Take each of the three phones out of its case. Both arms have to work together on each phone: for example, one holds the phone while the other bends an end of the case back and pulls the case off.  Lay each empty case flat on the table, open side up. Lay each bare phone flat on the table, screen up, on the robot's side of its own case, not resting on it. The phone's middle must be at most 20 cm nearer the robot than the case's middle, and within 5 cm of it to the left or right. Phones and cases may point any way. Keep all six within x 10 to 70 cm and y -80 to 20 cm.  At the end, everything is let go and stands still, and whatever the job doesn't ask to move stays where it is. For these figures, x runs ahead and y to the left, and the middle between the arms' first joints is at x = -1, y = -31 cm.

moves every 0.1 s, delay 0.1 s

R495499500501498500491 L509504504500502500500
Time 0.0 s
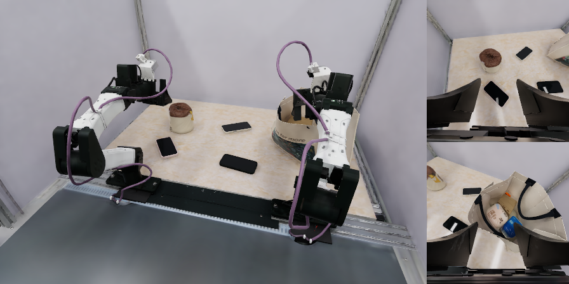C535 R584602444493529595599490510087 L451607481545527585589493455086

R490497500502495501491 L517508508499505501500
R480494500504490501493 L528513514499508502500
R471490499506485502500 L533515520499508502500
R464487499508482503500 L536515523500508502500
R462485499508481504500 L537512525502508501500
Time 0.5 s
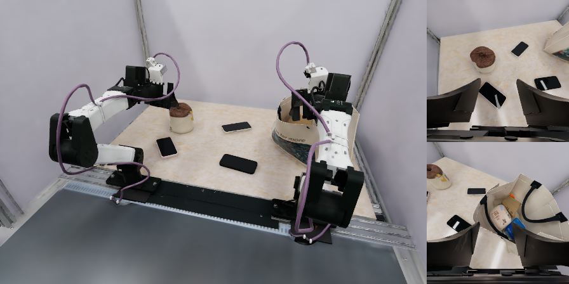C535 R579601444486528595598491517078 L460613483553534578584492447086

R463485499508481504500 L538508526504508500500
R464485499508481505500 L538506526505509500500
R464485499508482505500 L539506526505509500500
R464484498508482506500 L540504526506510500500
R473486498507486504500 L530495521507507499500
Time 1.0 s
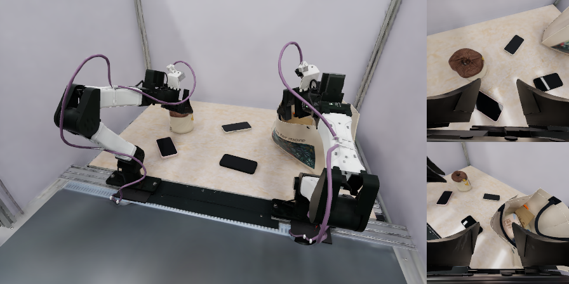C535 R566598444464521591592493538078 L474625490560541569577492437086

R474486498507487505500 L531490522508508498500
R473486498506486505500 L535482525510509497500
R468486498506483506500 L543485529510511497500
R474487498505486505500 L536486523509510497500
R475489499505487505500 L536487521509511497500
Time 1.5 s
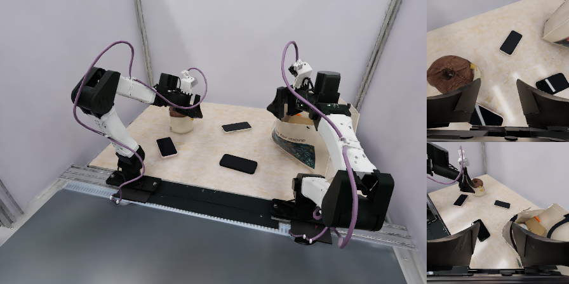C535 R557595443450514585586494551078 L483632495564545563573492432086

R473489498504486505500 L539486522509512497500
R468487497505483506500 L547488526508514497500
R476489498504487505500 L539488520507512497500
R476489498504487506500 L538491519507512497500
R475488497504486506500 L539491519507513497500
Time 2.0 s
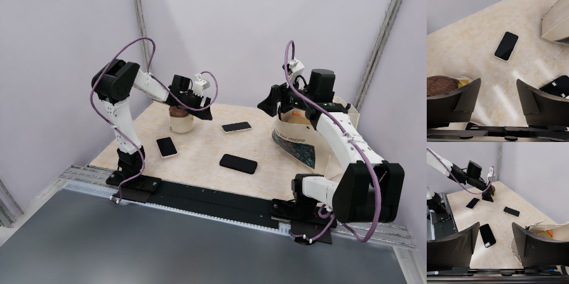C535 R548592443435508576576496565078 L495638501569547555565494425086

R469486497505483507500 L548493524507515497500
R476488497504487505500 L540492518506513497500
R476488497504487506500 L539494517506513497500
R475486496504486506500 L540494517506513497500
R470486495504483507500 L547497522506514498500
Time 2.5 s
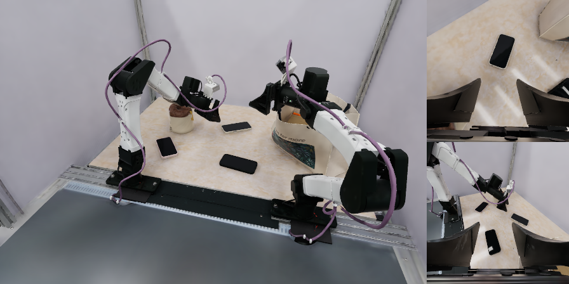C535 R538590444424501565565498576078 L506643507574549547556495418086

R476489496503487505500 L538496516505512498500
R477488496503487506500 L537499514505513498500
R476486495503486506500 L537500514504514498500
R471484493504483507500 L545504519504515499500
R470484494504483507500 L545509516502515500500
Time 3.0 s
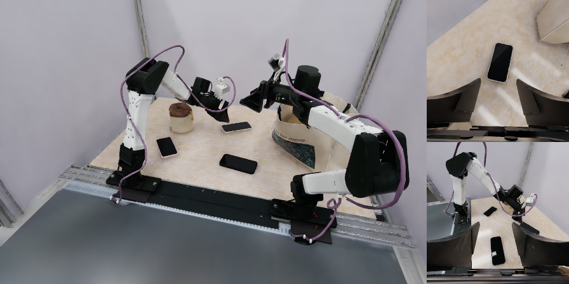C535 R530588444415496553553500585078 L517647513577548541548497413086

R473483494504484508500 L539511510501514501500
R478482494504487507500 L533507507501513500500
R484481493504490506500 L526502506502511499500
R488482493504491505500 L522500505502510499500
R490484494504493504500 L519499503502509498500
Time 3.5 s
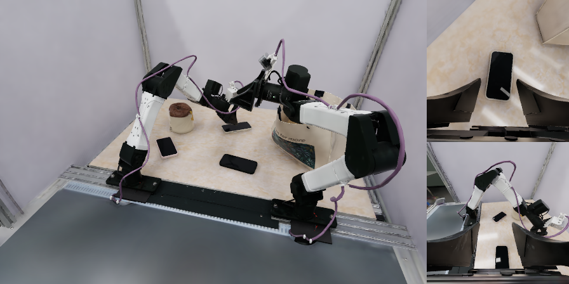C535 R519587443407490536536503593078 L530655519580551532538498407086

R491485496503494504500 L518499502502508498500
R492485496503494504500 L517498501502508498500
R493485496503495503500 L516497501501507498500
R495486497503496503500 L515494501502507498500
R494486496503496503500 L513495501502506497500
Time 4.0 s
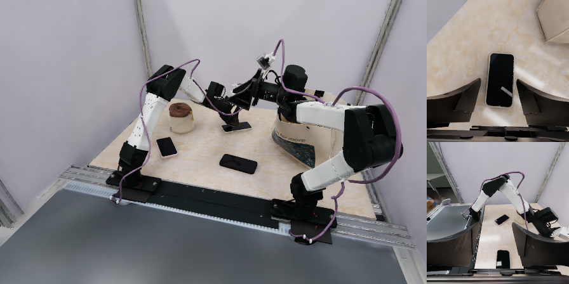C535 R516586443406487530530504595078 L533658521581552528534498406086

R493485496503495503500 L511497500502505497500
R493486497502495503500 L511497499501505497500
R495486497502496502500 L511495500502505497500
R497485497502497502500 L511492500502505497500
R498484497503498502500 L511489500503505496500
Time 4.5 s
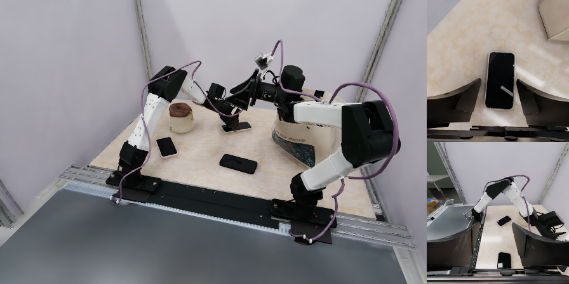C535 R514586443405486527526504596078 L533661521580553527533498406086

R499484497503498502500 L511488500503505496500
R499485498503499502500 L511488500503505496500
R499486498503499501500 L510489501503504496500
R499488499 L507491501502503497500
R500493499 L504496501
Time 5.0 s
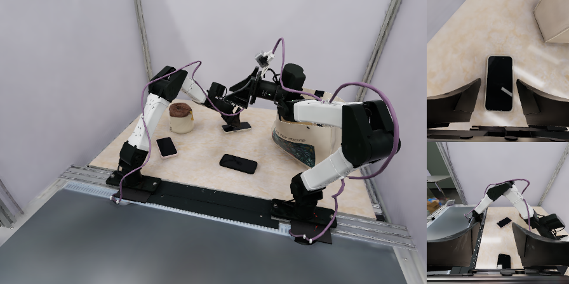C535 R514583442405484525525503597078 L535659520583550525530498405086

hold
hold
hold
hold
hold
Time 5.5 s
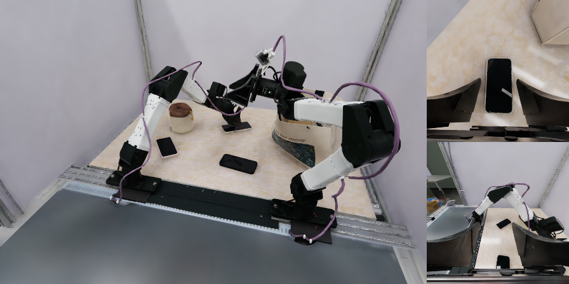C535 R514582442404483524525501597078 L536658520584549524529498404086

hold
L500501501
L502503500
L503505500
L505506500
L505505499
L505503500500500500500
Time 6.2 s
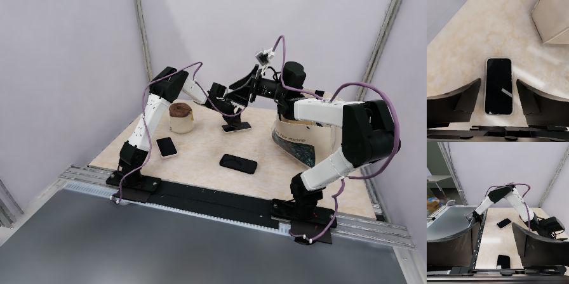C535 R514582442404484525525502597078 L537660520584549524528498404086

L503504500
L501506502
L500506501
L500505500
L500503500
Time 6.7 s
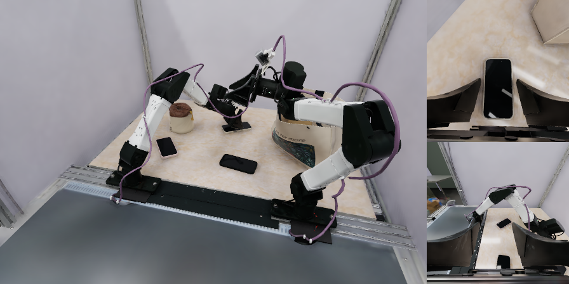C535 R514582442404484525525502597078 L538661520584549524528499404086

hold
L499502500
L499503500
L499502500
L499502500
L499502500
L499502500
L499502500
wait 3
R500500500500500500494
R500500500500500500494 L499502499
L499504499
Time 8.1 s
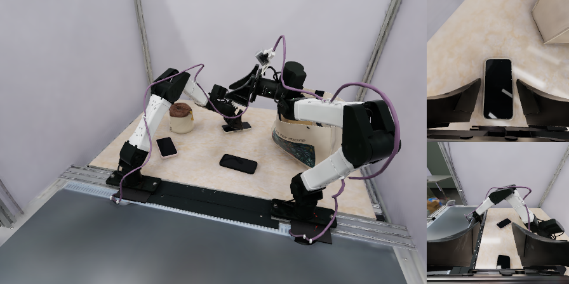C535 R514582442404484525525502597075 L538661520584549524528499404086

L499507499
L499510499
L499513499
L498512498
L498512498
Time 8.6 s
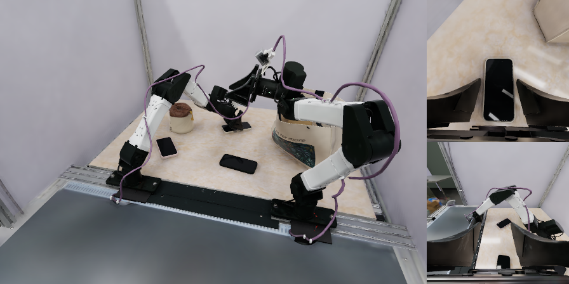C535 R514582442404484525525502597072 L538663521584549524528499404086

L498511498
L498511498
L497511497
L497510496
L497508496
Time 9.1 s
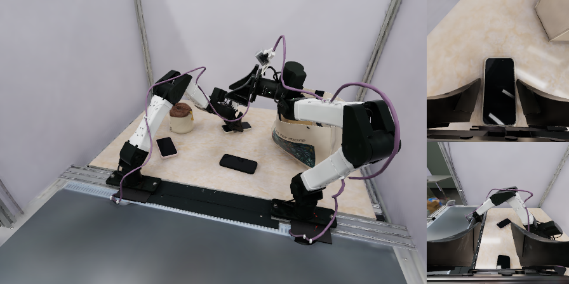C535 R514582442404484525525502597072 L538665521584548524528499404086

L497507496
L497507496
L496507496
L497506496
L498504498
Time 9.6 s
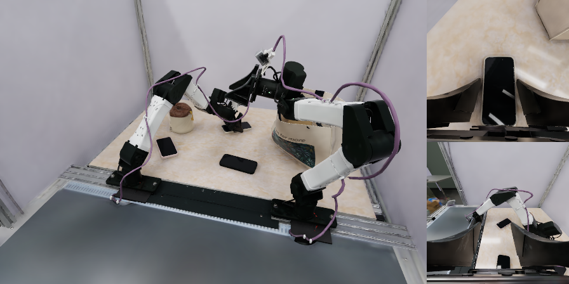C535 R514582442404484525525502597072 L538666521584548525528500404086

L498504498
L498504498
L498504498
L498504498
L498504498
L498504498
L498504498
L498504498
L498504498
L498504498499500501474
L498504498499500501474
L498504498499500501480
